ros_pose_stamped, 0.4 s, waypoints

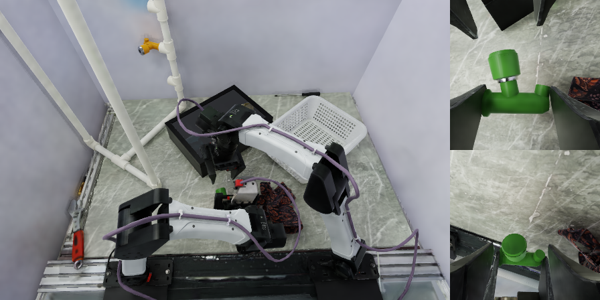R 246 47 149, 7 20 -98, 29 -94 -17, 61. L 175 30 119, 90 20 -38, 12 -97 -23, 71. Camera -141 32 851, 57 0 -82, -2 -100 -2
right_pose: {position: {x: 0.2462, y: 0.0466, z: 0.1487}, orientation: {x: -0.984, y: -0.144, z: -0.049, w: 0.095}}
right_gripper: {position: 0.0609}
left_pose: {position: {x: 0.1754, y: 0.0305, z: 0.1189}, orientation: {x: -0.832, y: 0.013, z: -0.540, w: 0.128}}
left_gripper: {position: 0.0714}

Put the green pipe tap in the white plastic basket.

right_pose: {position: {x: 0.2412, y: 0.0470, z: 0.1463}, orientation: {x: -0.984, y: -0.145, z: -0.044, w: 0.094}}
right_gripper: {position: 0.0604}
left_pose: {position: {x: 0.1761, y: 0.0283, z: 0.1242}, orientation: {x: -0.828, y: 0.009, z: -0.546, w: 0.125}}
left_gripper: {position: 0.0610}
